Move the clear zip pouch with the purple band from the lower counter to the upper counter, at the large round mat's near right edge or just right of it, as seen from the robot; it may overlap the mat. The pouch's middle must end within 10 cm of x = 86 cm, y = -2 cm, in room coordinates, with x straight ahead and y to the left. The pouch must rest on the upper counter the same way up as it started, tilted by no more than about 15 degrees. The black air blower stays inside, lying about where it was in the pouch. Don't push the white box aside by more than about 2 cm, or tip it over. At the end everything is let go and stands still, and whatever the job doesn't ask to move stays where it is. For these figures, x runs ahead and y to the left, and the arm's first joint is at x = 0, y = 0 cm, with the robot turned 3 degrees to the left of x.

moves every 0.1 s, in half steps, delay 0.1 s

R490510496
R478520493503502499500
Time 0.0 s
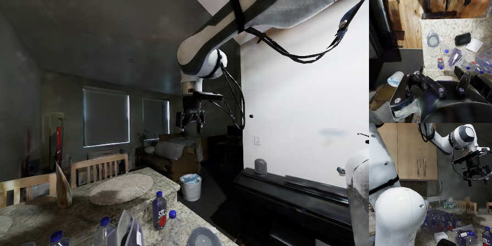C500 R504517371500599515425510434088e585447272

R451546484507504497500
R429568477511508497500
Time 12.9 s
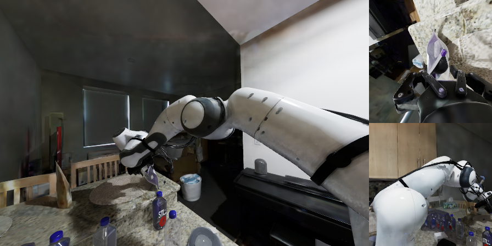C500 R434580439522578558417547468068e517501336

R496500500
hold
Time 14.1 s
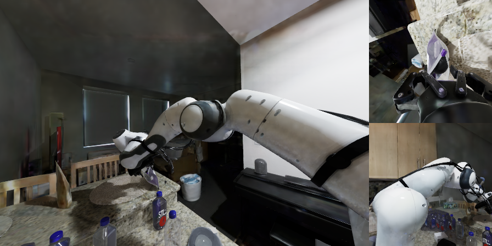C500 R433582439521578558419547466068e516503336

hold
hold
R501502498500500500520
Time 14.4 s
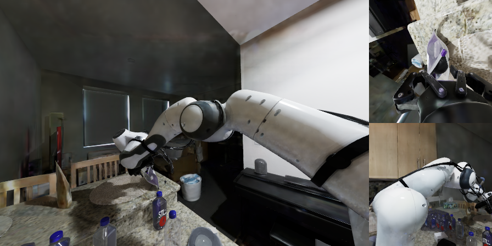C500 R433582439521578558419547466068e516503336

R501500498500500500520
R499498497500500500520
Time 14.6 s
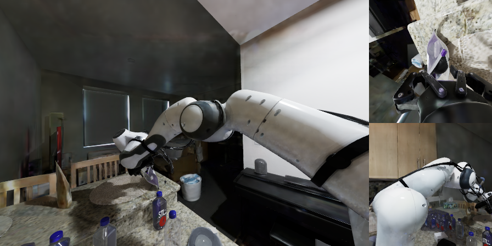C500 R433582439521578558419547466074e516503336

R499498497500500500513
R496490495500500500505
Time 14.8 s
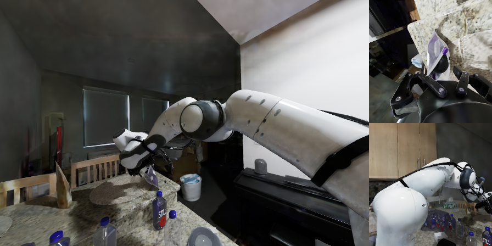C500 R433582439521578558419547466086e516503336

R493484493
R484464488
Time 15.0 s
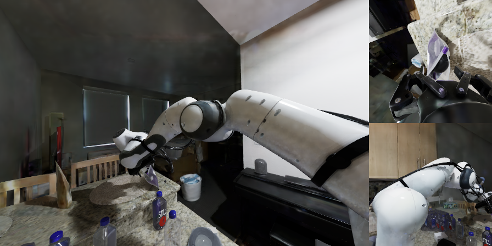C500 R433581439521578558419547466088e516503336

R477448481
R474430470
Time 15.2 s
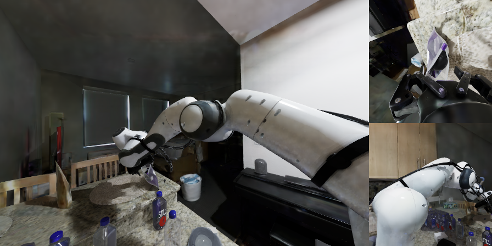C500 R431578439520578559418546465088e516503335

R472418462
R475420456
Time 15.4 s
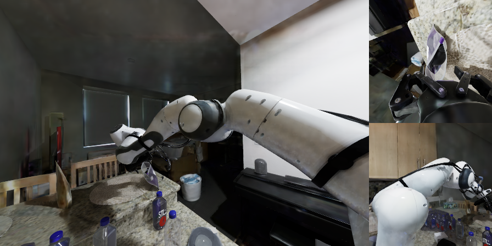C500 R428572437519578559418546466088e515502334

R481424455
R490436459
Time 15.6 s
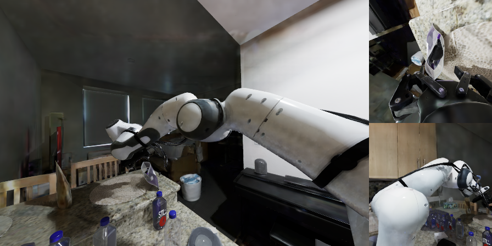C500 R425566435519578559418547466088e513502332

R496448465
R502462471
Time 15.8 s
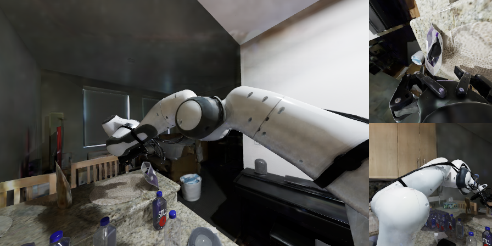C500 R423562432519578560418547466088e513501330

R505474477496502495500
R509484482
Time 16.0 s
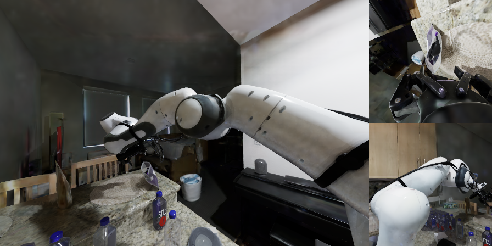C500 R423560431520578559419547466088e513500330

R510490487
R512494489
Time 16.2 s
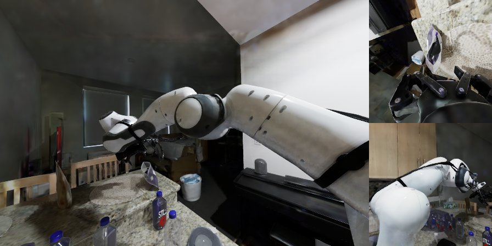C500 R423559431520578559419547465088e512500330

R511496490
R511496490
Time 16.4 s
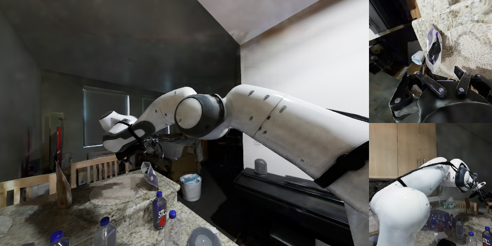C500 R423559431520578559419547465088e512500330

R511496490
R508496491
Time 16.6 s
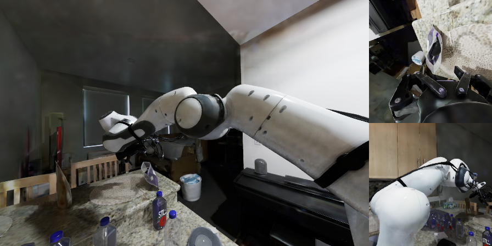C500 R423559430521578559419547465088e512500329

R507496493
R505496496
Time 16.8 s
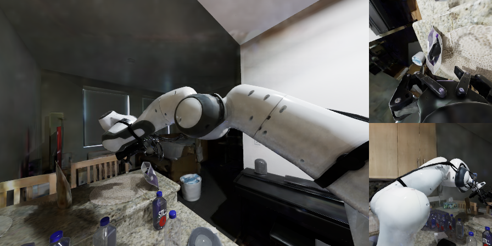C500 R424559430521578558419548466088e512500329

R504498498
hold
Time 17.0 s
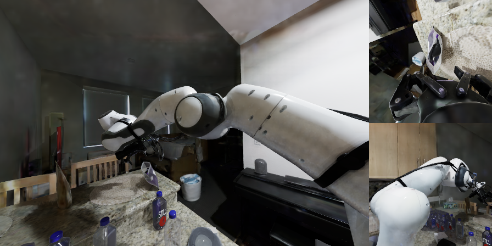C500 R424559429522578558419548466088e512500329

hold
R503502499
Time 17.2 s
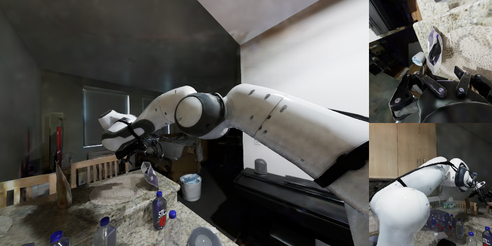C500 R424558429522579558419548466088e512500329

R503502499
hold
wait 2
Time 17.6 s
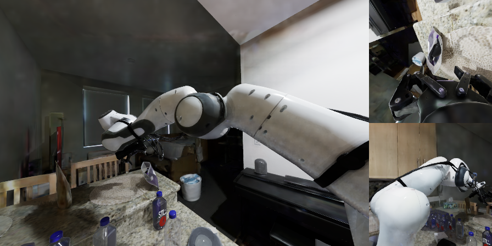C500 R424559429522579558419548466088e513499329

hold
hold
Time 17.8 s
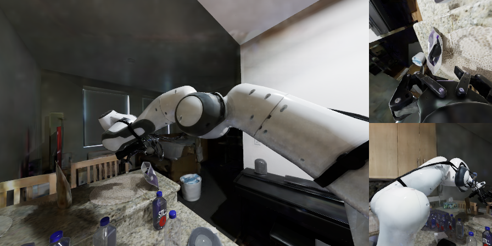C500 R424559429522579558419548465088e513499329

hold
hold
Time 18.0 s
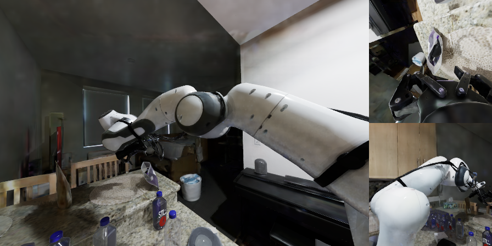C500 R424559429522579558419548465088e513499329

hold
hold
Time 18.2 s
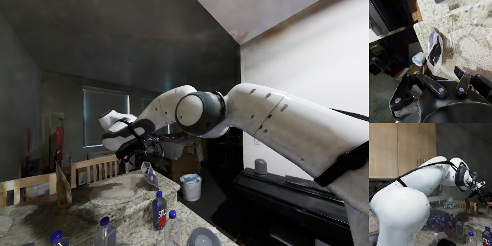C500 R424559429522579558419548465088e513499329

hold
hold
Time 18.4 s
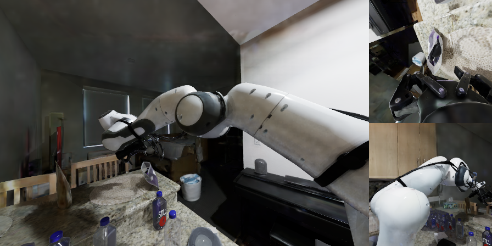C500 R424559429522579558419548465088e513499329

hold
hold
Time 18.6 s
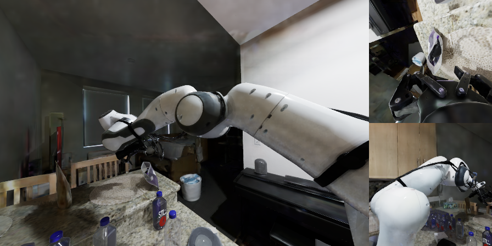C500 R424559429522579558419548465088e513499329

hold
hold
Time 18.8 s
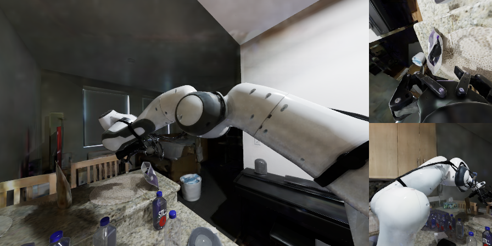C500 R424559429522579558419548465088e513499329

hold
hold
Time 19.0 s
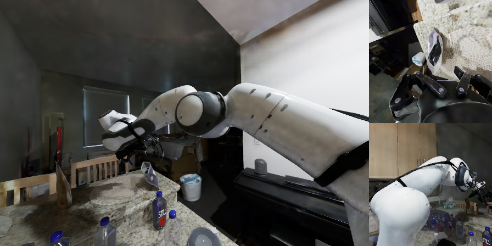C500 R424559429522579558419548465088e513499329

hold
hold
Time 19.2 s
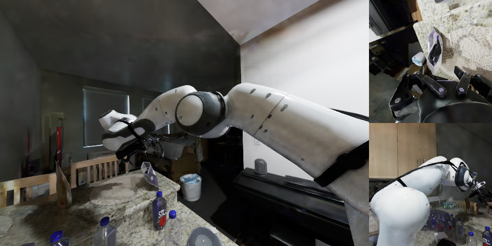C500 R424559429522579558419548465088e513499329

done
